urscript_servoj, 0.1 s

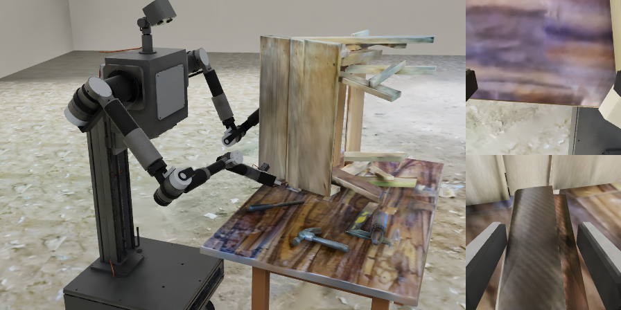R joints -44 80 12 -90 18 35 31, 475 119 78, 48 74 -48, 85 -53 2, 40. L joints -112 -87 102 -111 -9 130 -16, 481 420 104, 4 -1 -100, 0 -100 1, 82. Camera 950 -1679 866, -32 88 -34, 94 34 0
servoj([-0.7746, 1.3978, 0.2023, -1.5743, 0.3173, 0.6047, 0.5472]) # right
rq_move(130) # right
servoj([-1.9599, -1.5210, 1.7775, -1.9395, -0.1637, 2.2696, -0.2839]) # left
rq_move(0) # left

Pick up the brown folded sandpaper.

servoj([-0.7743, 1.3969, 0.2023, -1.5757, 0.3175, 0.6056, 0.5480]) # right
rq_move(140) # right
